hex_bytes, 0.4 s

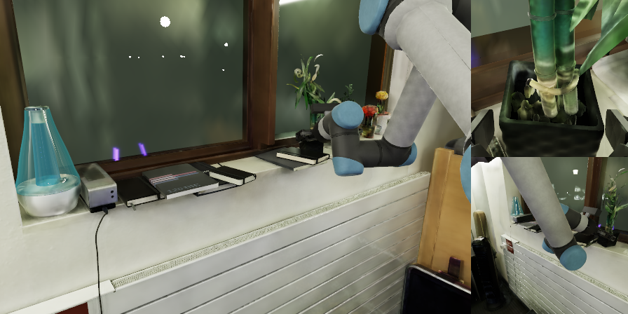R 269 262 1144, -11 44 89, 99 0 12, 85. Camera 312, 0 27 96, 100 0 0

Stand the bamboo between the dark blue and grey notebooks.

7EF7FD8028047F77FC82F
